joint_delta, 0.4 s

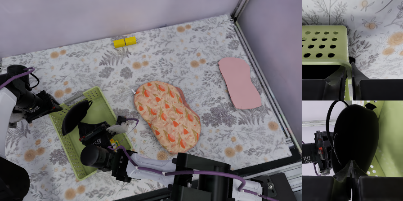R joints 63 134 84 28 45 99, 359 200 98, 93 27 -26, -22 -18 -96, 0. L joints 3 131 113 -73 1 -105, 453 290 71, -1 -1 -100, 96 29 -1, 7. Camera 149 -3 772, 33 -8 -94, -24 -97 0

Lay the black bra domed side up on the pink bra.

R499497502497500500500 L500500500500500500493
